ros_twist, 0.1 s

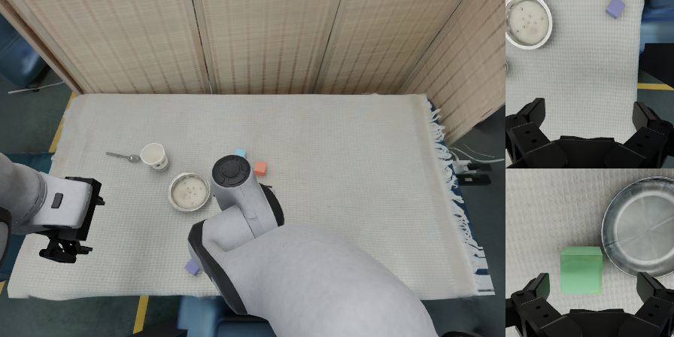R 428 -21 91, 0 0 -100, -100 8 0, 85. L 332 256 318, 2 -1 -100, -100 -2 -2, 85. Camera 240 -74 858, 40 3 -91, 7 -100 0

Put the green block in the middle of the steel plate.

right_twist: {linear: {x: 0.002, y: 0.004, z: 0.002}, angular: {x: 0.00, y: 0.00, z: 0.00}}
right_gripper: {position: 0.084}
left_twist: {linear: {x: 0.000, y: 0.000, z: 0.000}, angular: {x: 0.00, y: 0.00, z: 0.00}}
left_gripper: {position: 0.085}
